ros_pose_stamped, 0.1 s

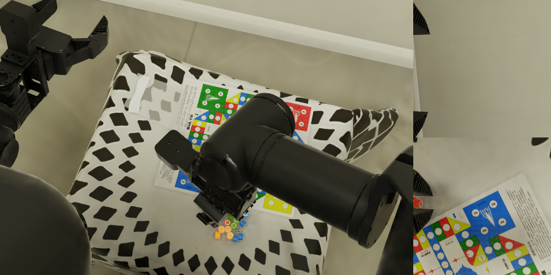R 314 -102 21, 1 0 -100, 89 -45 0, 17. L 578 218 184, 95 -14 -27, -15 -99 0, 94. Camera 95 -131 967, 35 9 -93, 25 -97 0
right_pose: {position: {x: 0.3136, y: -0.1021, z: 0.0206}, orientation: {x: 0.852, y: 0.524, z: 0.002, w: 0.002}}
right_gripper: {position: 0.0170}
left_pose: {position: {x: 0.5784, y: 0.2183, z: 0.1838}, orientation: {x: 0.795, y: -0.057, z: 0.603, w: 0.045}}
left_gripper: {position: 0.0944}

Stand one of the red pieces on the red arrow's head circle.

right_pose: {position: {x: 0.3150, y: -0.1032, z: 0.0168}, orientation: {x: 0.852, y: 0.524, z: 0.002, w: 0.003}}
right_gripper: {position: 0.0179}
